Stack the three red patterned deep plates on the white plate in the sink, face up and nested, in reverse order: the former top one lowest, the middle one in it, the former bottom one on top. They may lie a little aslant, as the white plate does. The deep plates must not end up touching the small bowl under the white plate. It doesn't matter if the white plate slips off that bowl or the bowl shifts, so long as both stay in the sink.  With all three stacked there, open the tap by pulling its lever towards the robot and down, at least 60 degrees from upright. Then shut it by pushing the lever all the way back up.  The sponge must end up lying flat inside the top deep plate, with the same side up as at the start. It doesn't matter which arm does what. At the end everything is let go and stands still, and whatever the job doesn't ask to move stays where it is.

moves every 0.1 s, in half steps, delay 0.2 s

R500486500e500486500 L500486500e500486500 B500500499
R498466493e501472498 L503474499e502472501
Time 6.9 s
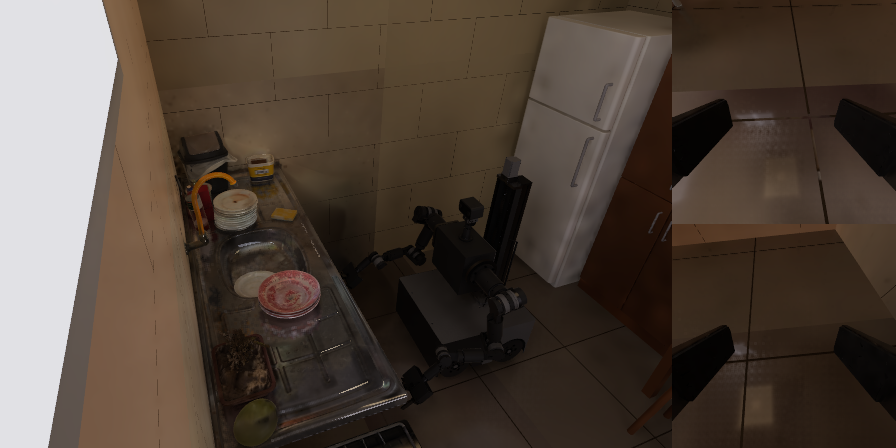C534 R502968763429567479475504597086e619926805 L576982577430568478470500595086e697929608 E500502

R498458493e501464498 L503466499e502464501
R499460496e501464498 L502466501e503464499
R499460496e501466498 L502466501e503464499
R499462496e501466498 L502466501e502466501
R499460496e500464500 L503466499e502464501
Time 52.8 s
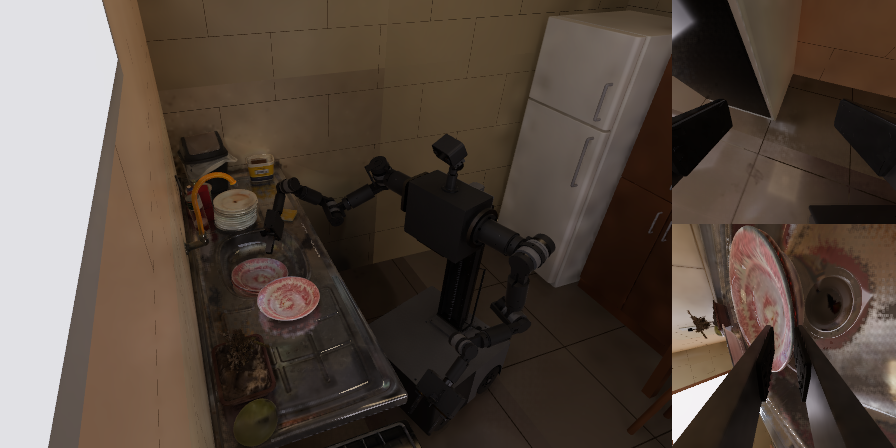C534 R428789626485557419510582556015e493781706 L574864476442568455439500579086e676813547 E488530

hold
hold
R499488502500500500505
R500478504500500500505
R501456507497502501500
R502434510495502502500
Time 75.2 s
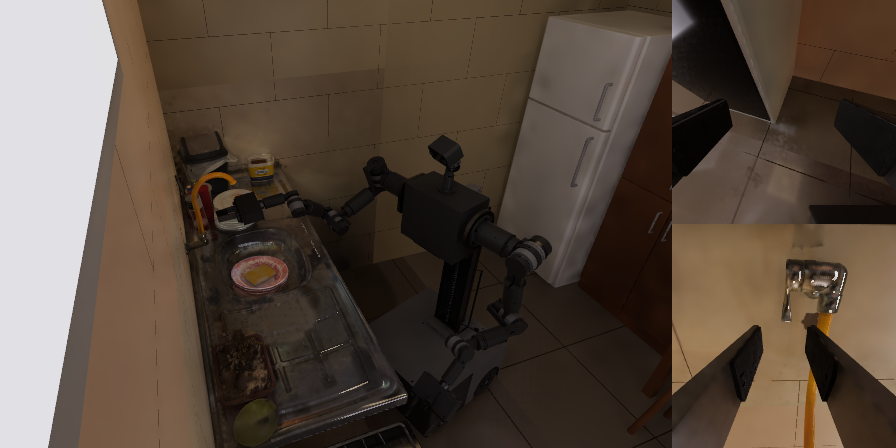C534 R382737616408510463537501407035e492776677 L569864473442568455439500579086e672813544 E488530

B518499500
B513500500
B509500500
hold
hold
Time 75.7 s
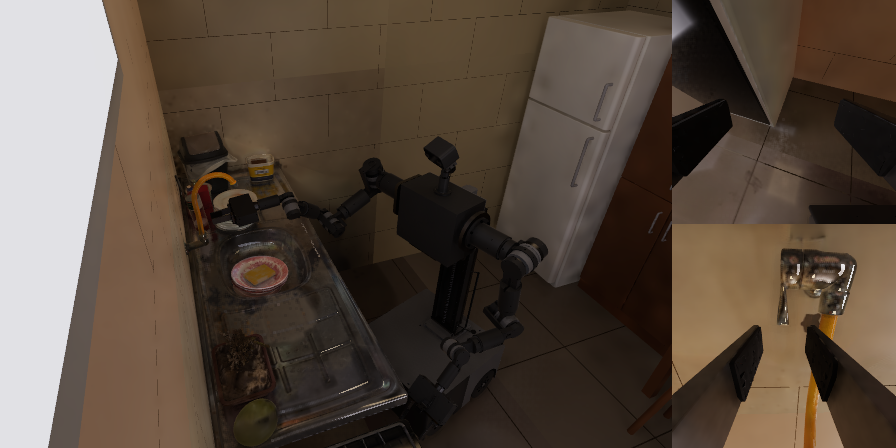C534 R377737613408510463537501407035e487776674 L565864470442568455439500579086e667813541 E488530

hold
hold
hold
R492500498498500504491
R485500495497500505491
R469500490497500512500
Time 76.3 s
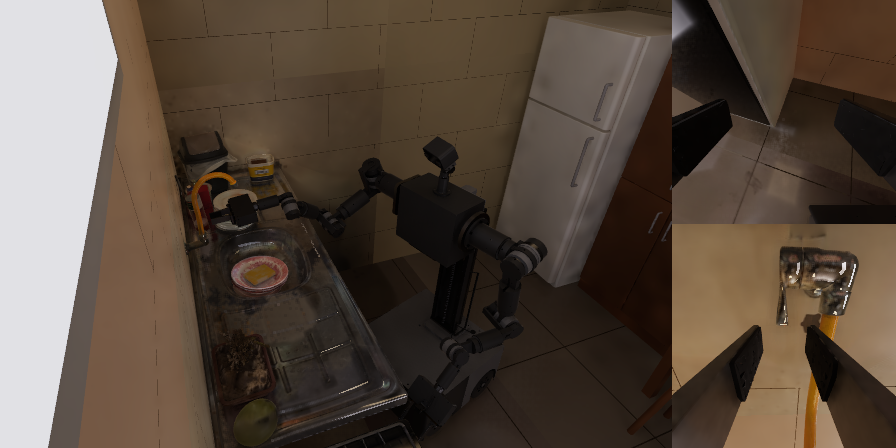C534 R377737612407509463537501407032e486775673 L564864470442568455439500579086e667813541 E488530

R454498485494500517500
R451500481494500517500
R453500482494500517500
R467498486497500512500
R480498490500500509500
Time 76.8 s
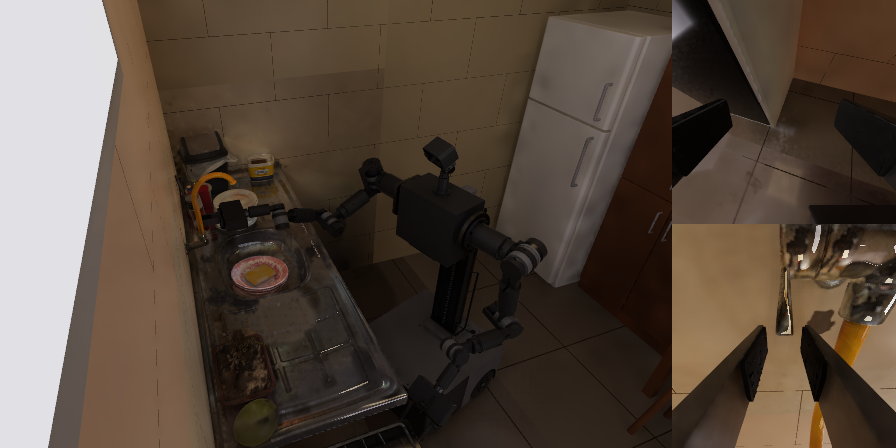C534 R365737609407493463537499407027e486774672 L564864470442568455439500579086e667813541 E488530

R491496496
hold
hold
hold
R500500500500500500495
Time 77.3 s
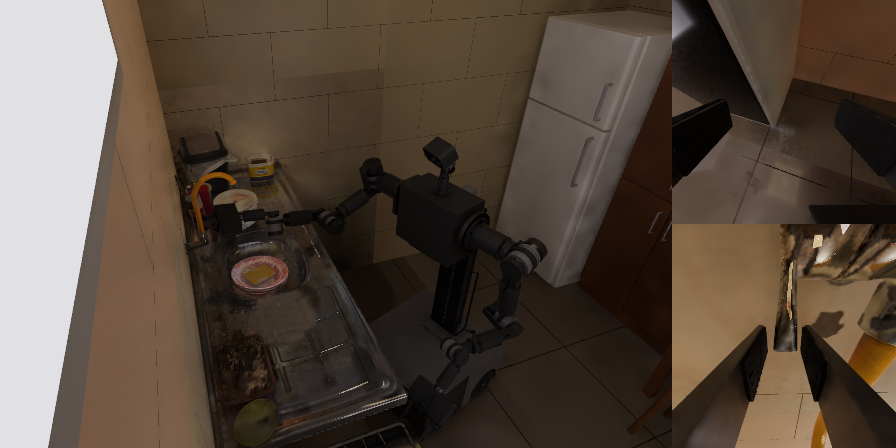C534 R362737607407490464537501407027e486772670 L564864470442568455439500579086e667813541 E488530

R500500500500500500495
R500500500500500500495
R500498500500500500495
R500500500500500500495
R500498500500500500495
R500498500500500500495
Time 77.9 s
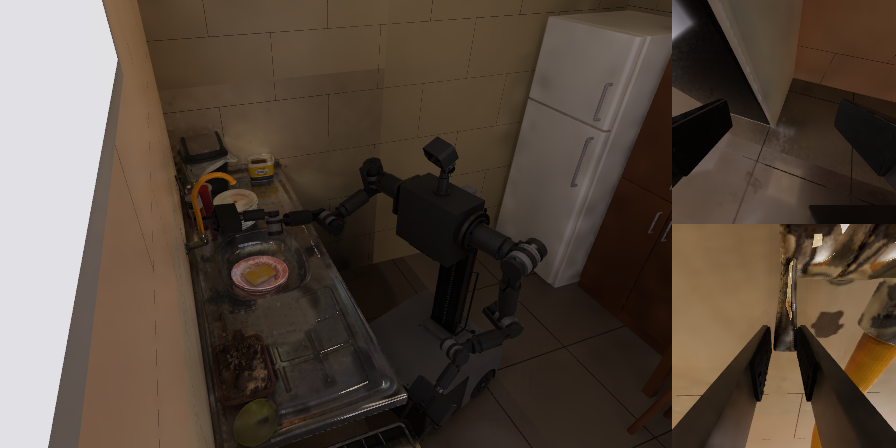C534 R362737607407490464537501407018e486772670 L564864470442568455439500579086e667813541 E488530

R500500500500500500495
R500500500500500500495
R500498500500500500495
R500498500500500500495
R509502504501500494508
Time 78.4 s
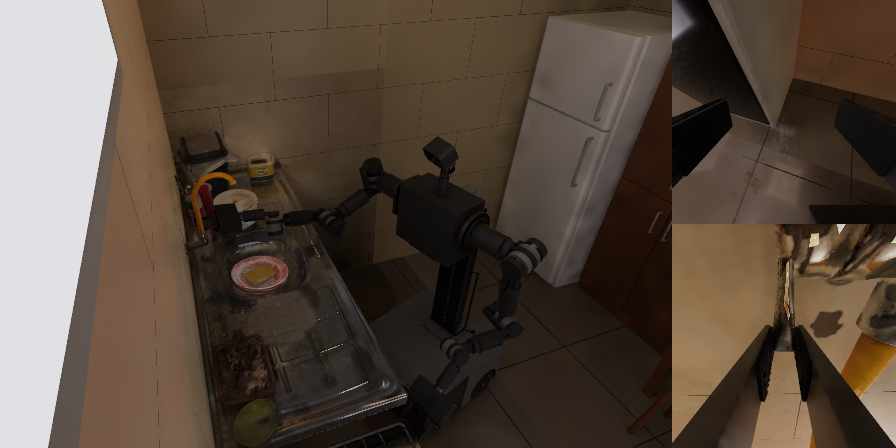C534 R362737607408490463537501407016e486772670 L565864470442568455439500579086e667813541 E488530

R518504509503500490500
R525508508502500487500
R526508510504500487500
R526512510504500487500
R526514510503500488500
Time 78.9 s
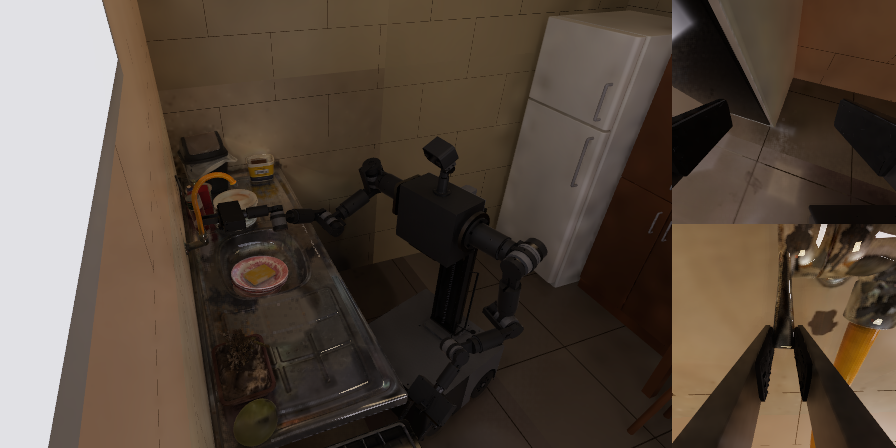C534 R367738609407498463537500407016e486774671 L565864470442568455439500579086e667813541 E488530

R526518510503500488500
R525520508504500487500
R522522506506500487500
R519524507506500487500
R517526506503500488500
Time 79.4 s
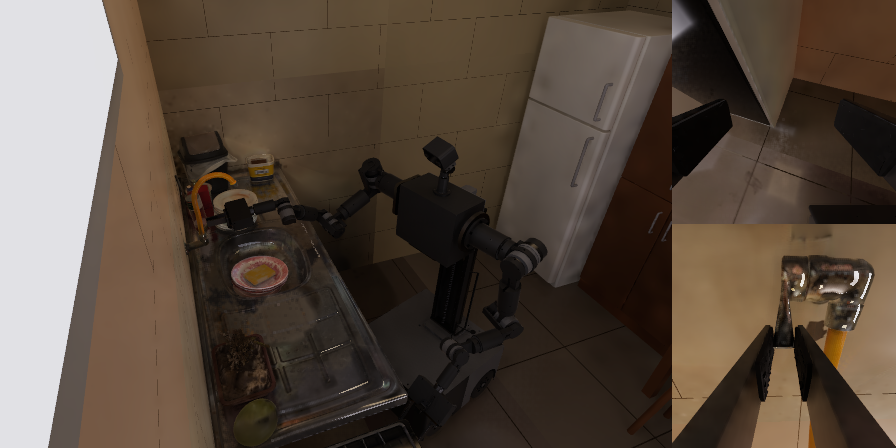C534 R374742612407510464536500407016e487776673 L564864470442568455439500579086e666813541 E488530

R513526504503498488500
R509524504505498489500
R507522503503500490500
R505514503503500495500
R502504501
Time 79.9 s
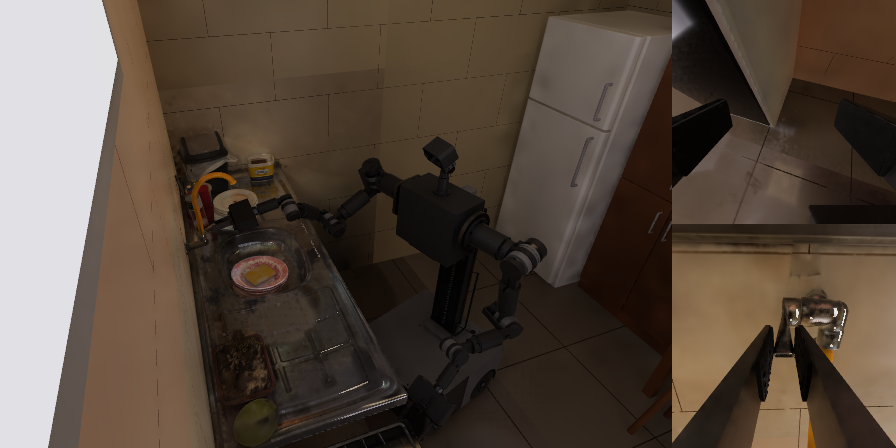C534 R377747613409520463537500407016e487777674 L564864470442568455439500579086e666813541 E488530

hold
hold
R496492498498502504500
R493482497497502507500
R489476495495500511500
R486472493494500513500
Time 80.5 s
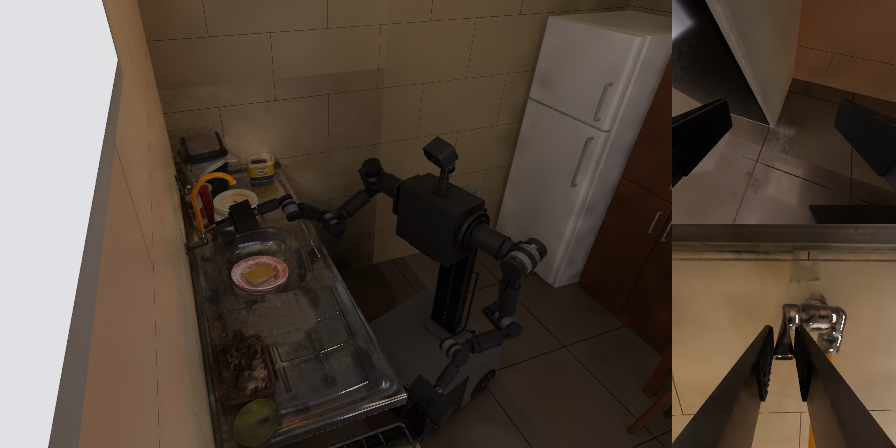C534 R377748613409520464537500407016e488777673 L564864470442568455439500579086e666813541 E488530

R483474494497500512500
R481474493497500512500
R477476491496500513500
R476478491496500513500
R476482491496500513500
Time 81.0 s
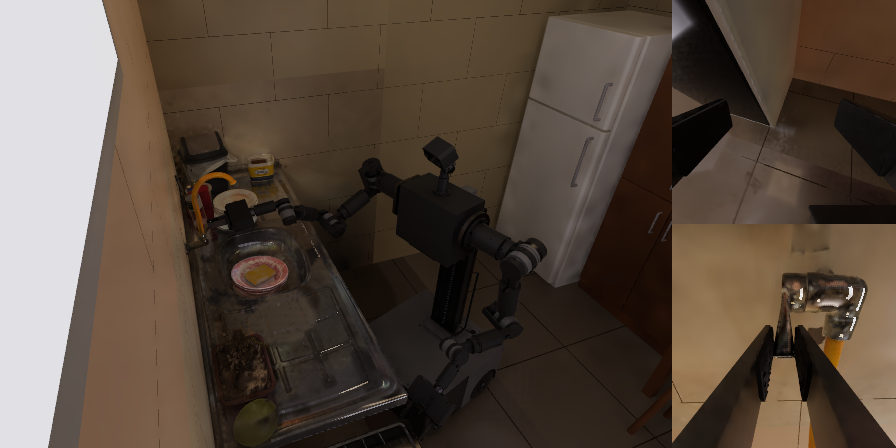C534 R372742611407507464536500407016e487776673 L564864470442568455439500579086e666813541 E488530

R476484491497500512500
R474486490495500511500
R474488490495500511500
R474492490497500510500
R474496490497500510500
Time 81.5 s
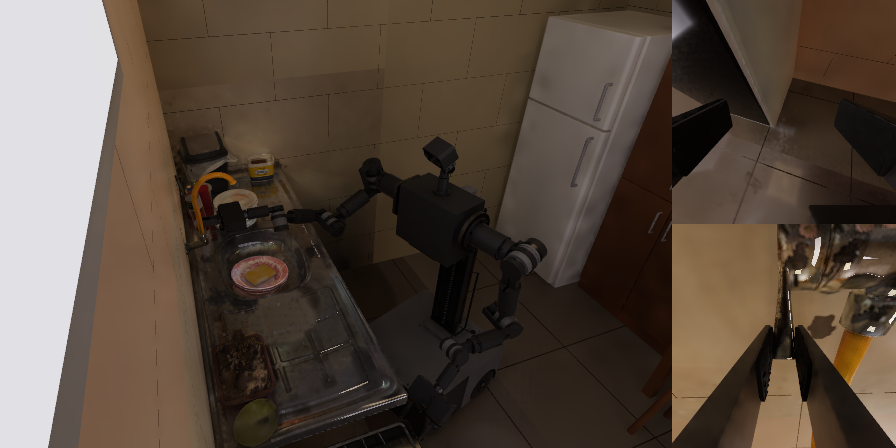C534 R365739609407496464536499407016e486774671 L564864470442568455439500579086e666813541 E488530

R478496490499500506500
R484496492
R491496496
hold
R500500500500500500500 B500500500
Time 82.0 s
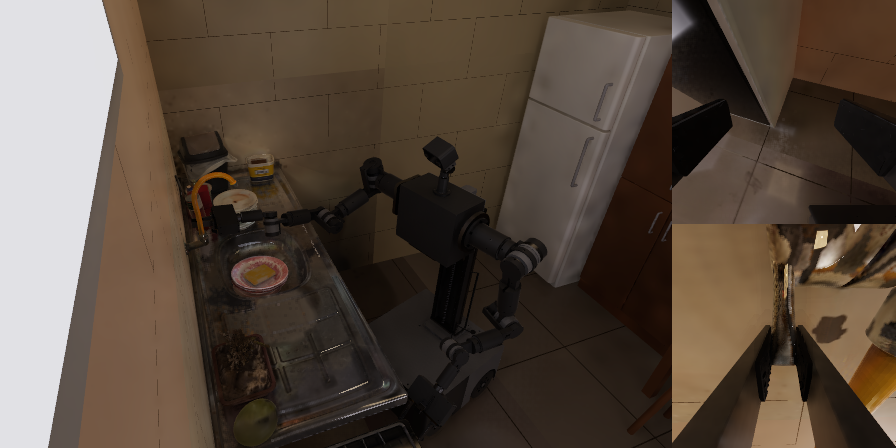C534 R360738606407490464536500407016e485769668 L564864470442568455439500579086e666813541 E488530

B500500500
hold
hold
R498500499
R495498497
R496498498
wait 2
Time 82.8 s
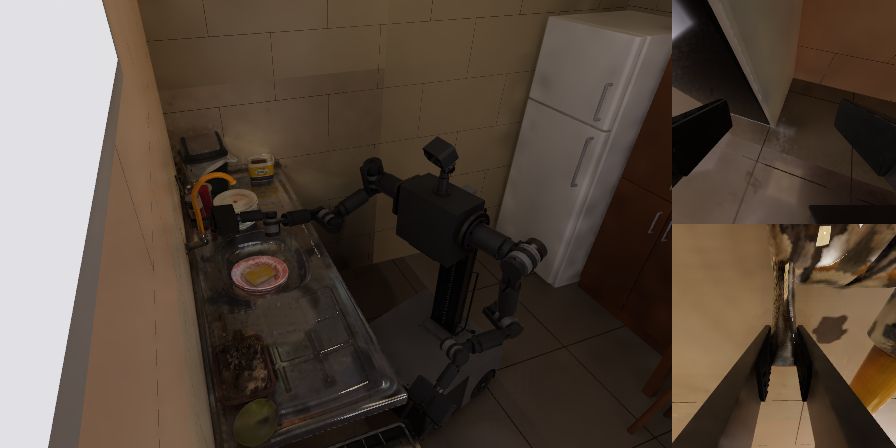C534 R360738606407490464536500407016e485769668 L564864470442568455439500579086e667813541 E488530

hold
R500498500500500500519
R500500500500500500519
hold
hold
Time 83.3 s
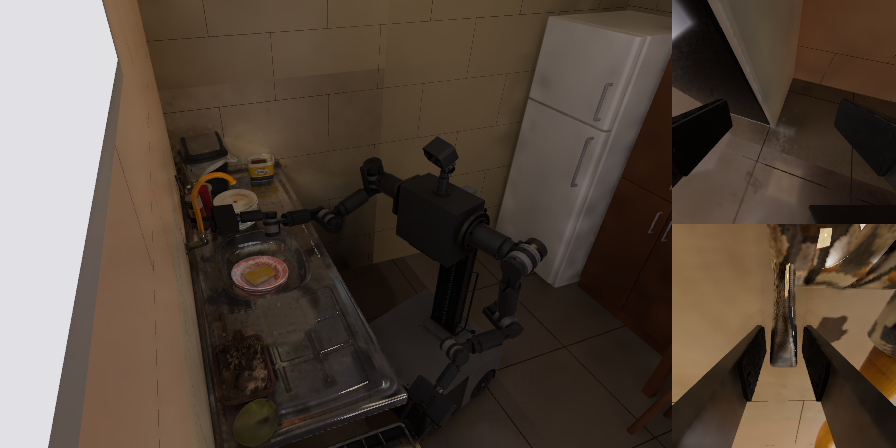C534 R360738606407491464536500407032e485769668 L564864470442568455439500579086e666813541 E488530

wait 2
R507498503501500498500
R514498507503500495500
R533500514503500488500
R549500519504498482500
R561502521506498478500
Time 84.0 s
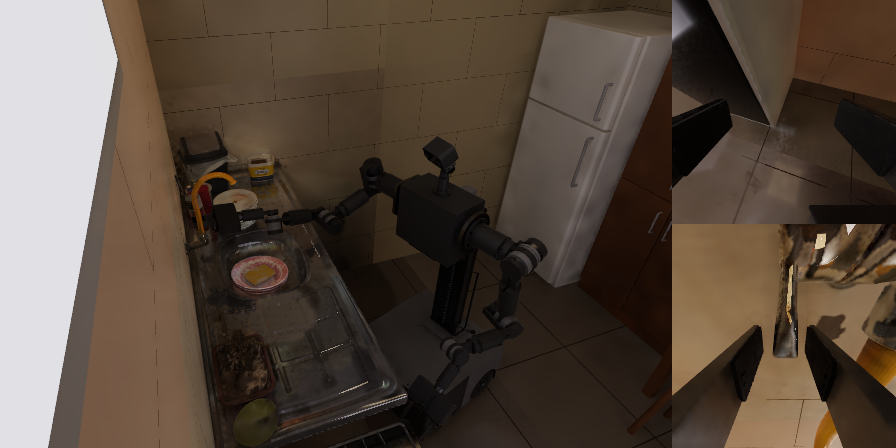C534 R363737608407495464536501407035e485771670 L565864470442568455439500579086e667813541 E488530

R567500526507500477500
R562502523506498478500
R554500522507498481500
R537498516506500487500
R522498509503500493500
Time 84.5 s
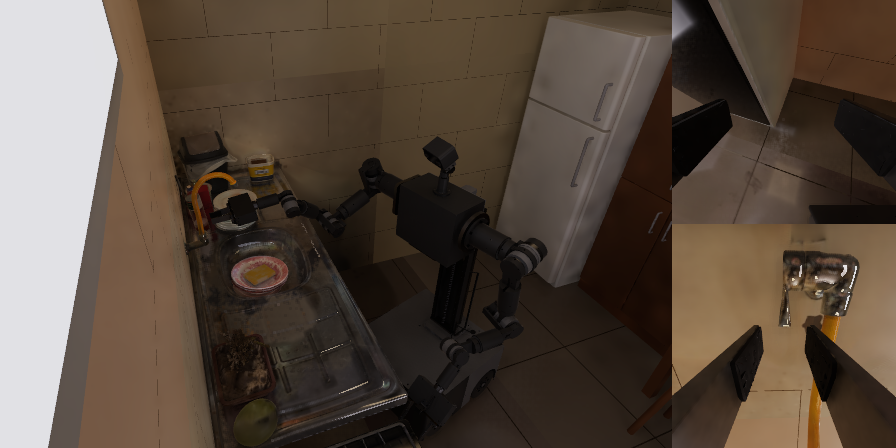C534 R380739615408517463537500407035e486775672 L565864470442568455439500579086e667813541 E488530

R510498503
hold
hold
hold
hold
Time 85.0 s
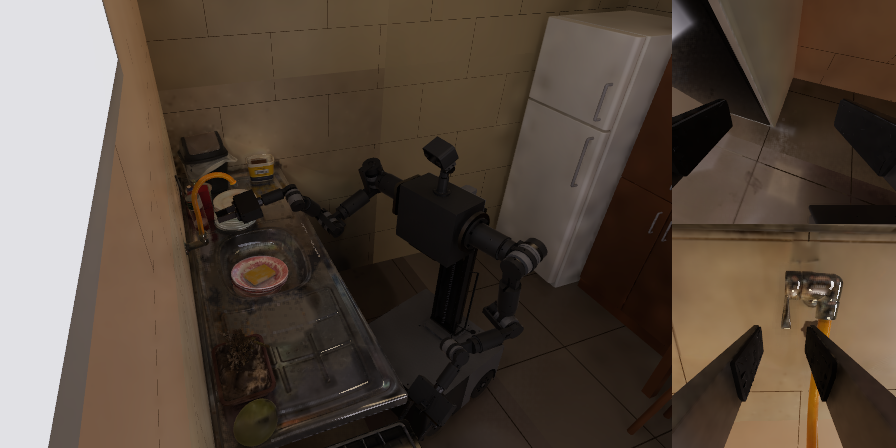C534 R382738616409520464537500407035e486774672 L565864470442568455439500579086e667813541 E488530

hold
hold
hold
hold
hold
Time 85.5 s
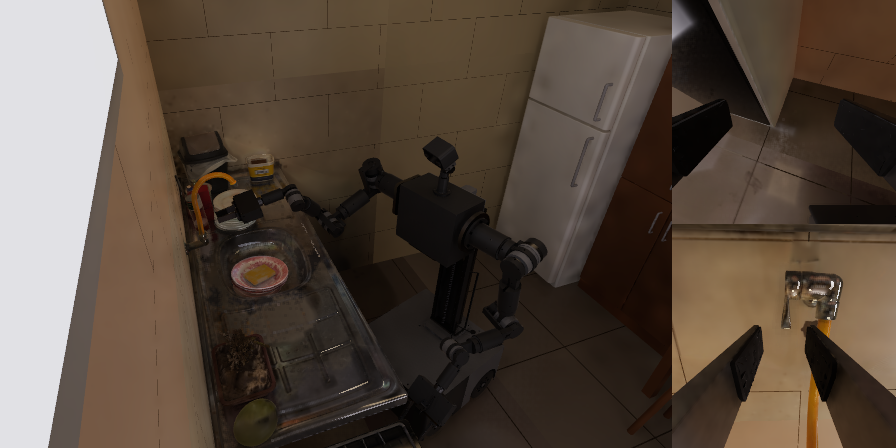C534 R382738616409520464537500407035e486774672 L565864470442568455439500579086e667813541 E488530

hold
hold
hold
hold
hold
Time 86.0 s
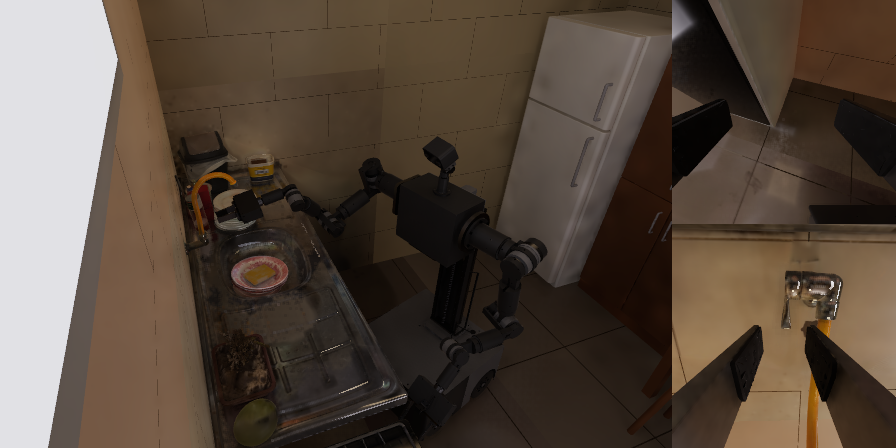C534 R382738616409520464537500407035e486774672 L565864470442568455439500579086e667813541 E488530

done
